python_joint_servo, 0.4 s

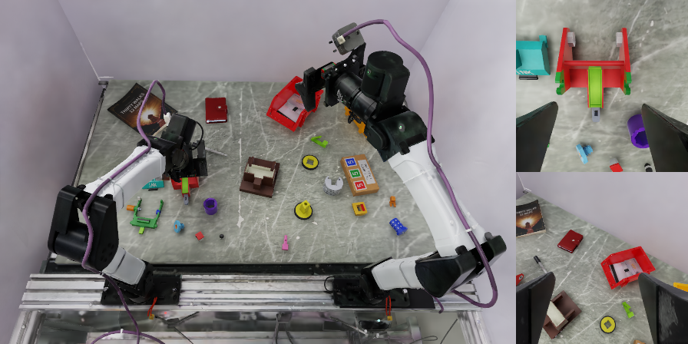R joints 25 77 91 -23 -6 -8, 375 -119 419, 85 50 -15, 52 -85 12, 91. L joints -20 85 59 -37 -13 -23, 313 215 92, 49 5 -87, 12 -99 1, 91. Camera -200 28 953, 52 -3 -85, 0 -100 3
right.servo_j([0.431, 1.347, 1.587, -0.395, -0.101, -0.135])
right.gripper.move(0.091)
left.servo_j([-0.342, 1.492, 1.031, -0.644, -0.220, -0.408])
left.gripper.move(0.091)

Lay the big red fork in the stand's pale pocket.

left.servo_j([-0.327, 1.524, 1.005, -0.581, -0.233, -0.387])
